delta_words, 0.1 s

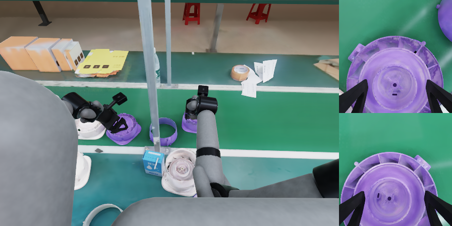R 138 557 528, 12 79 60, 98 -1 -18, 75. L -211 557 474, 37 85 37, 71 -1 -71, 73. Base. Camera 614, 0 72 69, 100 0 0

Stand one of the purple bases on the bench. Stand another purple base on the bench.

R left 3 down 1 away 1 tipleft 1 close 11 L left 1 down 1 away 2 tipaway 0 close 9 B500500500
